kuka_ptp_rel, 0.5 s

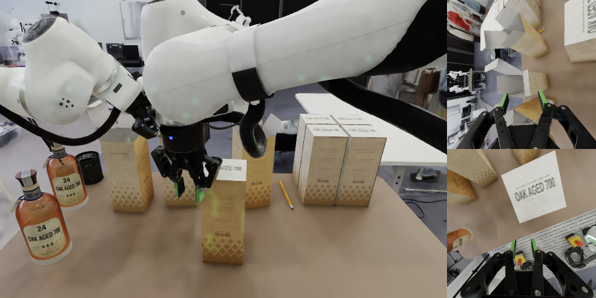R joints 32 1 28 -106 -7 109 84, 316 75 252, 10 -2 -99, -35 -94 -1, 36. L joints -56 -26 35 -140 14 164 64, 543 177 315, 60 -41 -69, -78 -9 -62, 68. Camera -159 -14 580, 90 4 -43, 5 -100 0

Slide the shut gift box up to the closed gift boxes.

R: PTP_REL {A1 14.04, A2 21.60, A3 -1.68, A4 3.96, A5 -38.85, A6 -9.66, A7 40.90}
R: GRIP(75.9)
L: GRIP(67.9)
